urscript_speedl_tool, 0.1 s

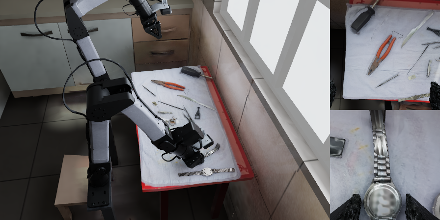R 134 869 630, 55 78 29, 47 0 -88, 46. L -29 571 1069, 47 88 7, 17 -1 -99, 94. Camera 884, 0 70 72, 100 -1 0

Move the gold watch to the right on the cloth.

speedl(in_tool([0.049, -0.011, -0.064, 0.05, -0.05, -0.05]), a=5) # right
rq_move(116) # right
speedl(in_tool([0.000, 0.000, 0.000, 0.00, 0.00, 0.00]), a=5) # left
rq_move(0) # left
